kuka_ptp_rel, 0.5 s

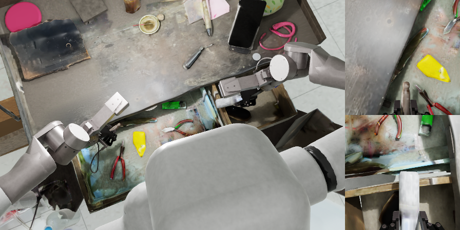R joints 54 85 -96 -118 21 22 35, 244 -255 22, 4 35 -94, 99 -14 0, 28. L joints -73 64 112 -123 -60 44 1, 293 155 33, 15 -31 -94, -92 -40 -2, 14. Camera 65 40 1050, 20 -8 -98, -37 -93 0

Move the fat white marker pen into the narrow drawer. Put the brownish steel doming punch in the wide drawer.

R: PTP_REL {A1 -3.85, A2 -3.55, A3 -2.48, A4 17.09, A5 2.39, A6 -12.04, A7 -3.61}
R: GRIP(10.8)
L: PTP_REL {A1 13.09, A2 3.30, A3 2.14, A4 5.33, A5 5.84, A6 -11.31, A7 5.76}
L: GRIP(0.0)
